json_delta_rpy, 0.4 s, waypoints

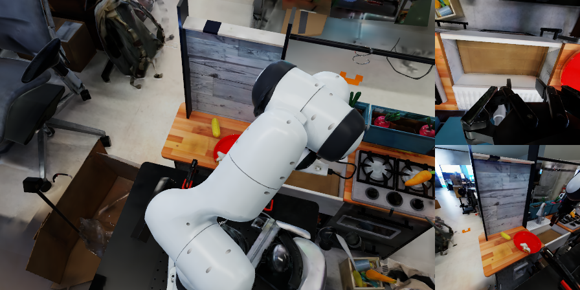R 521 -180 101, 18 5 -98, -11 99 3, 52. Camera -185 -96 1265, 50 15 -85, 29 -96 0

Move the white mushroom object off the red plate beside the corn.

{"arm": {"position": {"x": -12.2, "y": 169.5, "z": 9.8}, "rotation": {"roll": -2.0, "pitch": 6.0, "yaw": 3.1}, "grip": 0.58}}
